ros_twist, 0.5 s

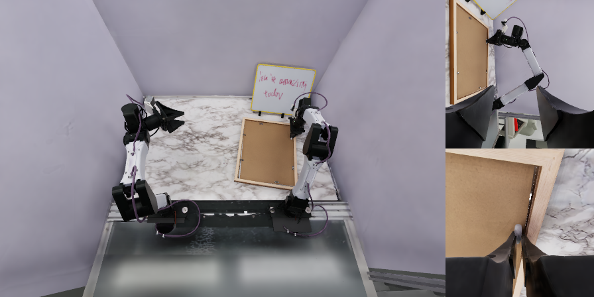R 435 -389 31, 26 -1 -97, -4 -100 0, 9. L 328 214 326, 61 -78 -12, 2 -13 99, 59. Camera -187 38 959, 49 -1 -87, 0 -100 1

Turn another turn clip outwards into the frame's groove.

right_twist: {linear: {x: -0.001, y: 0.001, z: 0.000}, angular: {x: 0.00, y: 0.00, z: 0.22}}
right_gripper: {position: 0.000}
left_twist: {linear: {x: 0.000, y: 0.000, z: 0.000}, angular: {x: 0.00, y: 0.00, z: 0.00}}
left_gripper: {position: 0.060}
